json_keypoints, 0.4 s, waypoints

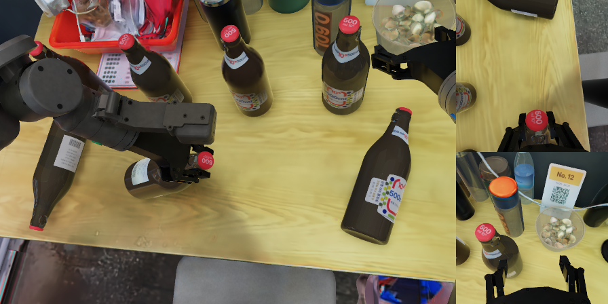R 462 -325 220, 78 22 -59, 27 -96 0, 72. L 315 -33 161, -5 -47 -88, -100 6 2, 29. Camera 149 -209 704, 31 24 -92, 6 -97 -23
{"right": {"points": [368.0, -350.4, 290.8, 449.4, -280.0, 220.4, 474.1, -369.1, 220.5]}, "left": {"points": [320.8, 23.1, 267.3, 291.0, -31.4, 161.8, 339.8, -34.4, 160.9]}}

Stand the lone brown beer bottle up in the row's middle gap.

{"left": {"points": [322.8, 105.2, 312.1, 316.1, 32.5, 216.3, 336.1, 33.4, 216.3]}}
